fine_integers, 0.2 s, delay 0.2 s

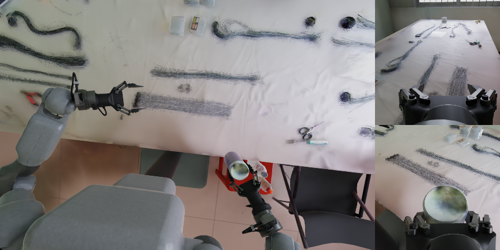R 117 -340 195, 60 41 -69, 57 -82 1, 74. L 361 71 210, 19 -88 -43, -98 -21 0, 89. Camera 327 -165 927, -8 6 -99, 10 -99 -7
11746,-34015,19496,-25730,-8171,-11010,7389,36100,7133,21031,17103,-13871,10807,8890

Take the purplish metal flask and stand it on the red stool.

1824,-39844,15194,-26918,-6041,-11121,3253,36093,7127,21043,17085,-13869,10805,8940
